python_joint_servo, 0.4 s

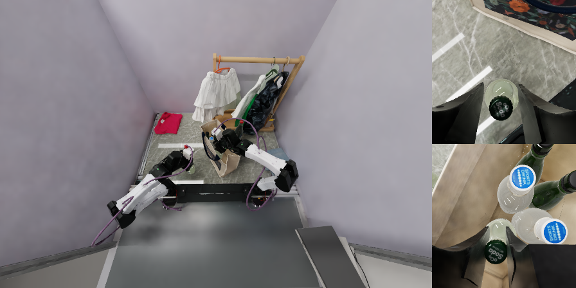R joints 45 79 65 -27 -8 -7, 253 -16 194, 43 64 -63, 83 -55 0, 26. L joints -40 35 34 -37 -1 -1, 169 169 151, 62 -49 -61, -62 -78 0, 50. Camera -171 11 957, 51 -2 -86, -1 -100 2
right.servo_j([0.792, 1.381, 1.131, -0.466, -0.134, -0.126])
right.gripper.move(0.026)
left.servo_j([-0.693, 0.604, 0.591, -0.645, -0.017, -0.011])
left.gripper.move(0.050)

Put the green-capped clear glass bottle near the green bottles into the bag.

right.servo_j([0.803, 1.388, 0.963, -0.195, -0.115, -0.104])
right.gripper.move(0.000)
left.servo_j([-0.694, 0.604, 0.591, -0.643, -0.017, -0.013])
left.gripper.move(0.008)
